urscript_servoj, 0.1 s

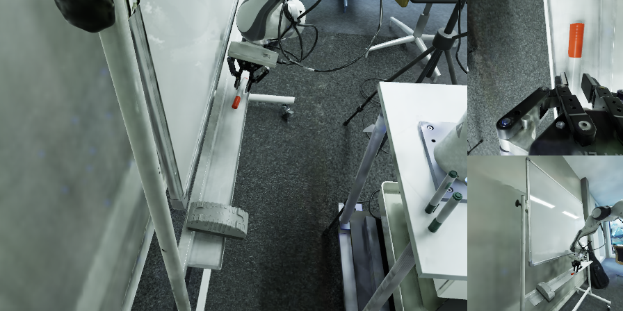R joints -27 42 0 -110 32 155 42, 572 -279 38, 20 15 -97, 97 -16 18, 27. Camera 513 692 846, 6 -65 -76, -100 -9 0
servoj([-0.4757, 0.7316, -0.0026, -1.9190, 0.5646, 2.6976, 0.7340])
rq_move(177)

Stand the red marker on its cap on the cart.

servoj([-0.4880, 0.7521, 0.0127, -1.9063, 0.5789, 2.7186, 0.7144])
rq_move(176)
